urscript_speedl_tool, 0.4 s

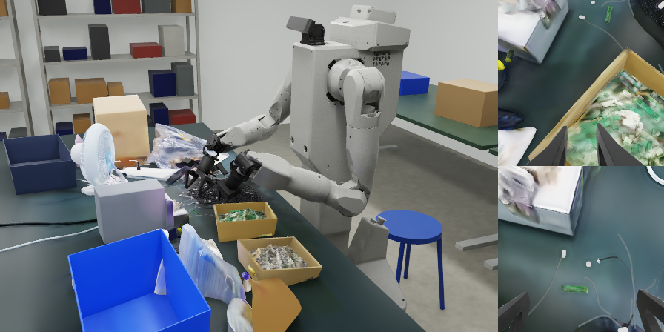R -226 793 1891, -44 81 -38, -64 1 76, 89. L -100 754 1702, -43 82 37, 64 -1 77, 24. Camera 892, 0 34 94, 100 0 0

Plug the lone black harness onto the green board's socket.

speedl(in_tool([0.027, -0.025, 0.051, -0.06, -0.22, 0.11]), a=5) # right
rq_move(3) # right
speedl(in_tool([-0.065, -0.020, -0.053, 0.00, 0.00, 0.00]), a=5) # left
rq_move(184) # left
